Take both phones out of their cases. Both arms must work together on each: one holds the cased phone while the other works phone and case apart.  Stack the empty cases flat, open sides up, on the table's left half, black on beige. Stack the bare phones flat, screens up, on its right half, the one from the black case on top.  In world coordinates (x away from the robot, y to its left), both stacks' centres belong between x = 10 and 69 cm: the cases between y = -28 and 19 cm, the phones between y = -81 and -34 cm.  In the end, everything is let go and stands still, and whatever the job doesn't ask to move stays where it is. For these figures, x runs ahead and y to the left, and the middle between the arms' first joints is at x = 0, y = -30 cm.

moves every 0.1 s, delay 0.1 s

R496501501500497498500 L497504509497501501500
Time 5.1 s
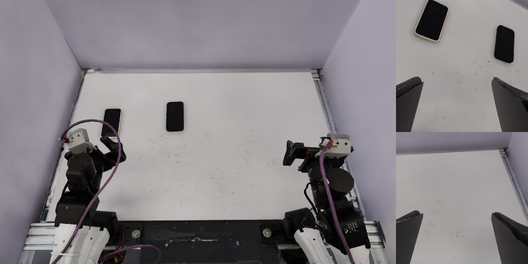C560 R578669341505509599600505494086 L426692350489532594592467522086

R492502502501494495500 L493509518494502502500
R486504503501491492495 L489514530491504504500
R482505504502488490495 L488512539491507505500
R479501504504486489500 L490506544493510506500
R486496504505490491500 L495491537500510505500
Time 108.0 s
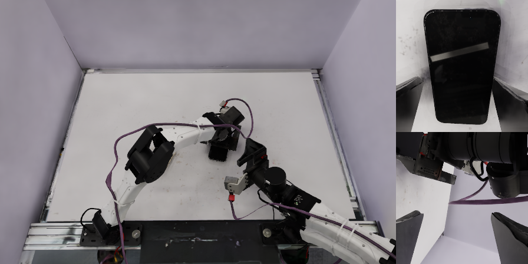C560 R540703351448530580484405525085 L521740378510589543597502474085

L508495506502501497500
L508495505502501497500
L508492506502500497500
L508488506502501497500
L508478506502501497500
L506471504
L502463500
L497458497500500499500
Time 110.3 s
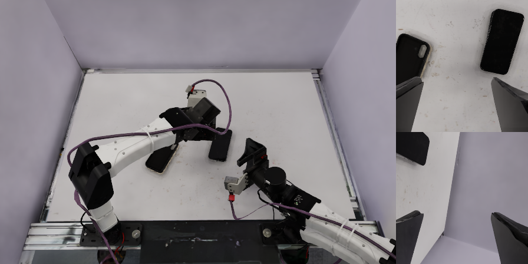C560 R540703351448530580484405525085 L497700369504577564600500494085

L493492499503497500500
L494493498503498500500
L495493498
L497494499
L499496500
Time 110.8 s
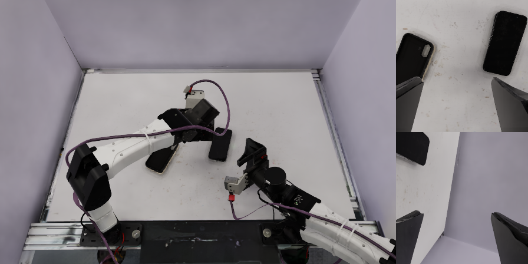C560 R540703351448530580484405525085 L496699368502575566600501496085

hold
hold
hold
hold
hold
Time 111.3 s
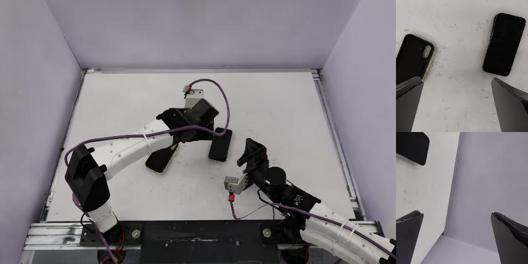C560 R540703351448530580484405525085 L495698368502574567600500497085

hold
hold
hold
hold
hold
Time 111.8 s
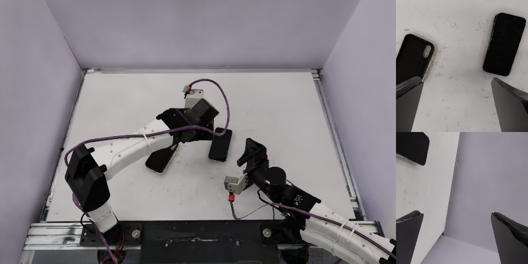C560 R540703351448530580484405525085 L495698368502574567600500497085

hold
hold
hold
hold
hold
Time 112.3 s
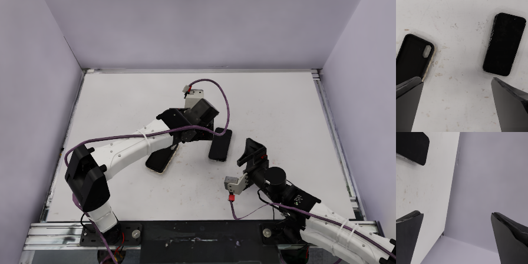C560 R540703351448530580484405525085 L495698368502574567600500497085

done
